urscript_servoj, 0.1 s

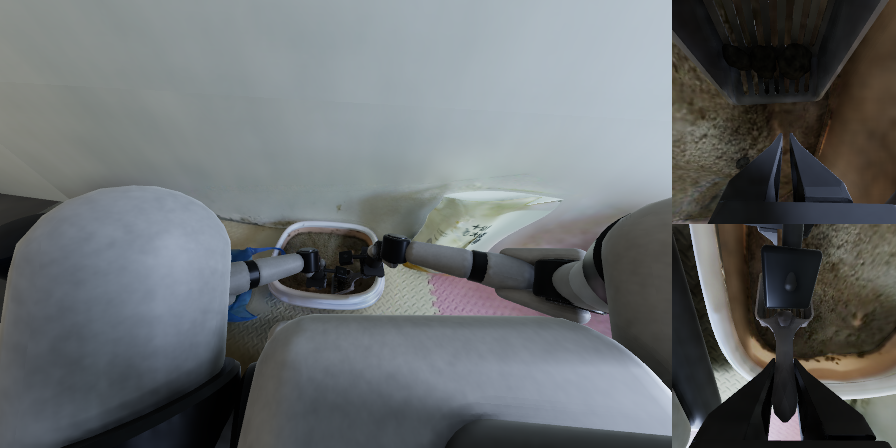R joints -30 39 -68 -114 -19 58 -49, 399 -52 151, 4 15 -99, 100 0 4, 21. L joints -26 35 -65 -91 -22 42 -52, 397 115 51, -8 -7 -99, -100 2 8, 9. Torso joints 26. Base. Camera 64 59 753, 69 -1 -72, 0 -100 1
servoj([-0.5248, 0.6772, -1.1812, -1.9884, -0.3270, 1.0142, -0.8630]) # right
rq_move(194) # right
servoj([-0.4454, 0.6065, -1.1379, -1.5866, -0.3882, 0.7288, -0.9152]) # left
rq_move(230) # left
set_torso([0.026])
set_base([0.000, 0.000, 0.0000])

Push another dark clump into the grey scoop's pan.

servoj([-0.5438, 0.6895, -1.1836, -1.9648, -0.3342, 0.9540, -0.8863]) # right
rq_move(255) # right
servoj([-0.4244, 0.5989, -1.1239, -1.6039, -0.3838, 0.7635, -0.8690]) # left
rq_move(232) # left
set_base([0.000, 0.000, -0.0001])
